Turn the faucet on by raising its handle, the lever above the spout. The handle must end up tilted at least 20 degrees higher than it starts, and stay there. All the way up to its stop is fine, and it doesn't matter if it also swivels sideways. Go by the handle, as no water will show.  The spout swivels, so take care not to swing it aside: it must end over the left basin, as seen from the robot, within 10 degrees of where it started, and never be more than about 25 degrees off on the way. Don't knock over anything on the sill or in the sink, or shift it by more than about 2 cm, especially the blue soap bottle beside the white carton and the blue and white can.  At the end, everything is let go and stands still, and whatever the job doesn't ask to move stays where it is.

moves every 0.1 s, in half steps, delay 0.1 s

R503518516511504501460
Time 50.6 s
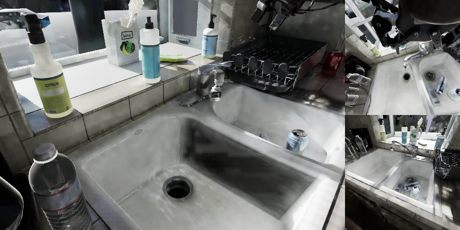C532 R555527388456589510427471438088e653476284

R506536530523506501460
R512558547532508502460
R515572550534508501460
R518566542530506501460
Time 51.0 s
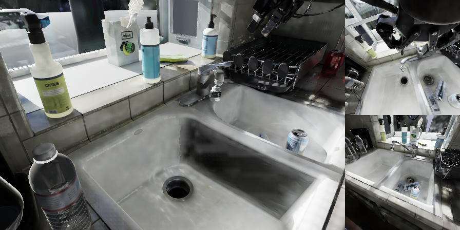C532 R554533395456587521425476439053e653476283

R519566544531506498460
R515566552534506499460
R512560549531506498468
R505566553529506499478
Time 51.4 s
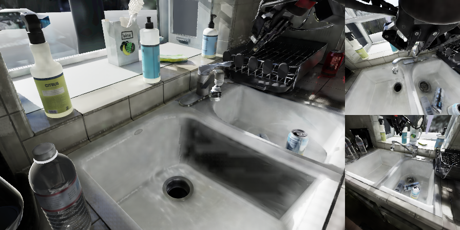C532 R556544403456582536422486439006e651476285

R500568557531506498489
R498562556529506499500
R490566558532506500500
R484566560534508501500
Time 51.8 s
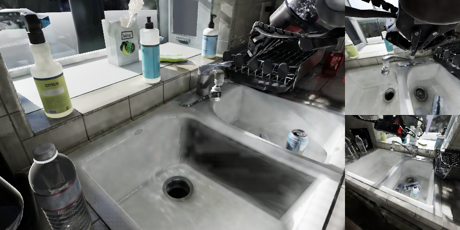C532 R555553409458577548421494440000e647476289

R486550547526508502500
R481550544515504501500
R479546545507502502500
R475538546
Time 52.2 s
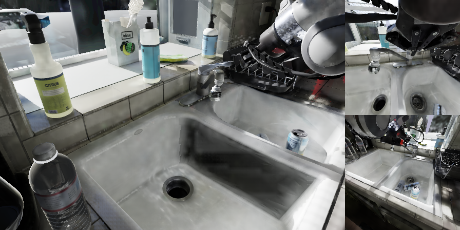C532 R553562415459572556419500441000e641477296

R472536549
R469522551
R468510549
R468480549
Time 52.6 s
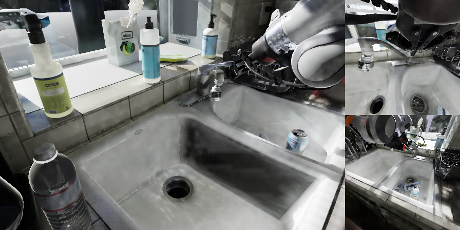C532 R550568421459572556419500441000e638479302

R472454548
R472440549
R474436549
R474440549
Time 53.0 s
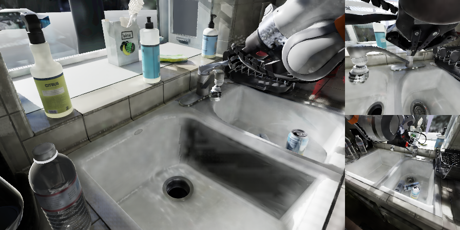C532 R547562425459571557419500442000e636480305

R471442552
R473452551
R474460549
R476470542
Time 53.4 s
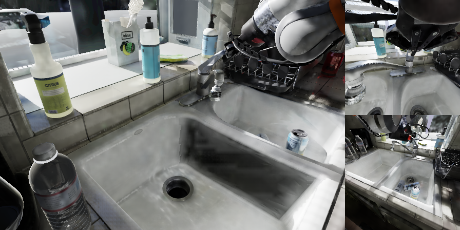C532 R545556430459571558418500442000e635480306

R480476536
R484482529
R487484523
R500486506
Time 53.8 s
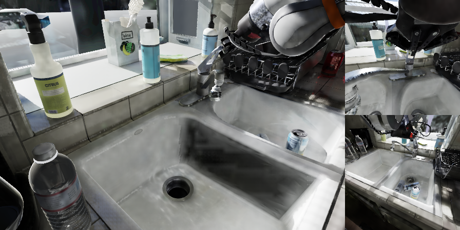C532 R543554433459571558418500442000e634481308

R513488487
R529478467500498500540
R540472451500498500540
R547468440500498500540
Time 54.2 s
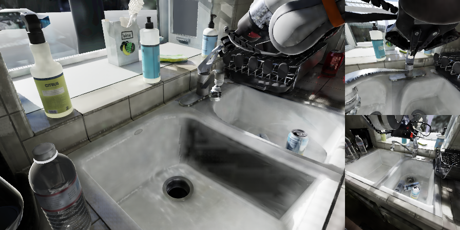C532 R545553431459571557418499442018e636480305

R541474446499498498540
R542456444499498498540
R543438441499500498540
R538446451499500498540
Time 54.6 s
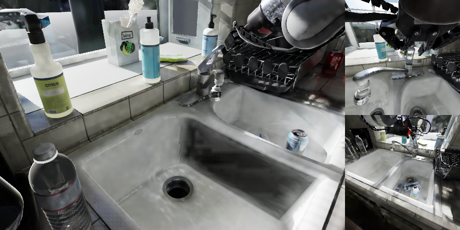C532 R549546425458570558418499442058e640478298

R529462461499498496536
R522484471499498496525
R515500482497498497516
R511504488497498499506
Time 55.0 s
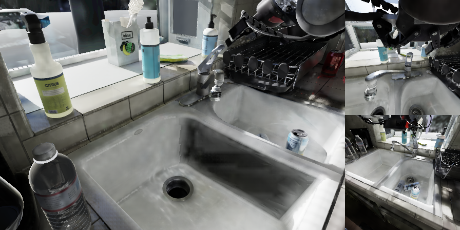C532 R551543422459570558418500442088e642477294

R509502490
R508498491
R506496492
R504496494
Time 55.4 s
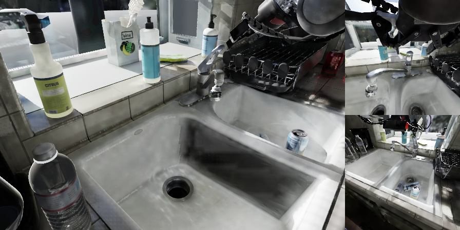C532 R551544421458571557419500442088e642477293

R503496497
hold
hold
hold
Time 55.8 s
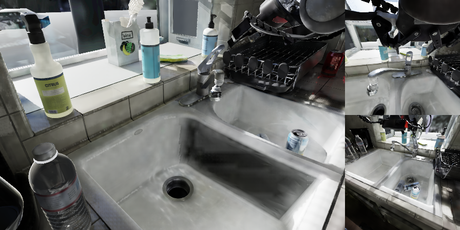C532 R552543421458571557419500441088e643476292

hold
hold
hold
hold
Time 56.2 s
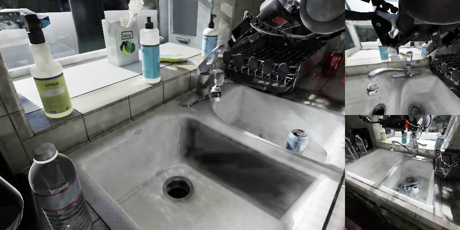C532 R552543421458571557419500441088e643476292

hold
hold
hold
hold
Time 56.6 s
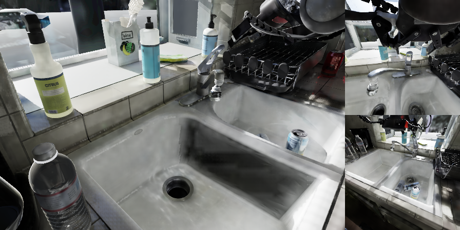C532 R552543421458571557419500441088e643476292

hold
hold
hold
hold
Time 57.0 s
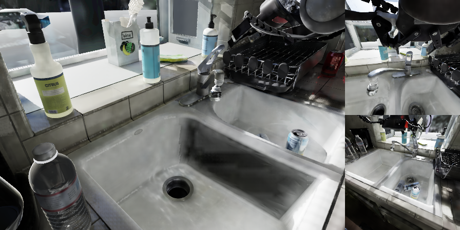C532 R552543421458571557419500441088e643476292

done
